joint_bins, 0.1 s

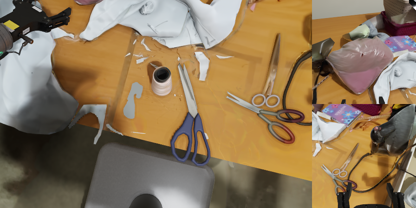R joints -25 49 42 -122 24 64 53, 382 -361 205, 62 32 -72, 43 -90 -3, 70. L joints 8 19 -19 -117 1 53 -43, 465 305 129, 78 -26 -57, -31 -95 2, 70. Camera 214 9 764, 15 4 -99, 24 -97 -1

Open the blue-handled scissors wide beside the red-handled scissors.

128 130 124 125 135 130 117 255 128 128 128 128 128 128 128 255
